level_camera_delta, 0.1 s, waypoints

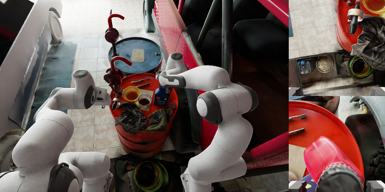R 197 888 749, 0 99 16, 100 -1 2, 66. L -275 805 476, 0 100 -1, 100 0 0, 78. Camera 1101, 1 82 57, 100 -2 0

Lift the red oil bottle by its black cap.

R503506504502500501501
